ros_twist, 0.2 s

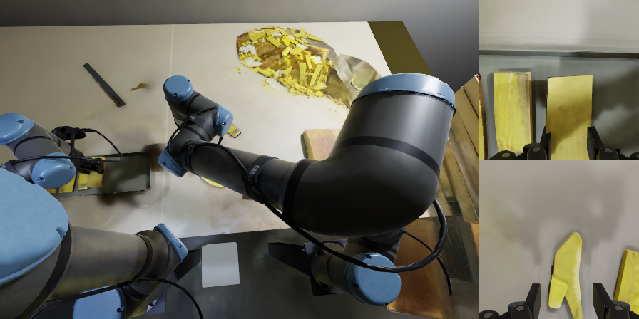R 493 143 47, 0 1 -100, -83 -56 0, 52. L 390 508 48, -1 0 -100, 5 -100 0, 35. Camera 130 20 765, 36 -7 -93, -8 -100 4

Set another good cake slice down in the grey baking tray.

right_twist: {linear: {x: 0.000, y: 0.001, z: -0.006}, angular: {x: 0.00, y: 0.00, z: 0.00}}
right_gripper: {position: 0.052}
left_twist: {linear: {x: -0.001, y: -0.001, z: -0.006}, angular: {x: 0.00, y: 0.00, z: 0.00}}
left_gripper: {position: 0.000}
